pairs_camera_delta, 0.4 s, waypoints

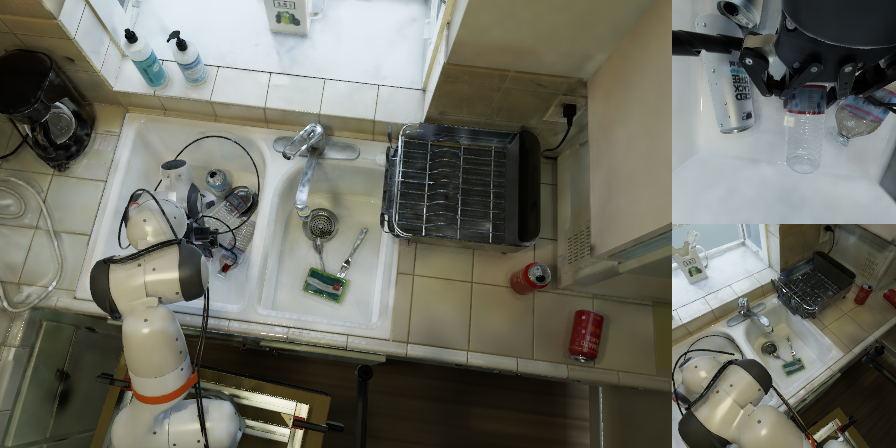R -425 95 1548, 2 75 67, 100 -3 0, 63. Camera 1289, 0 -29 -96

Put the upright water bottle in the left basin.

position x=+0 y=+1 z=+0 rotation rx=-0.2 ry=+0.0 rz=+0.0 grip=+2
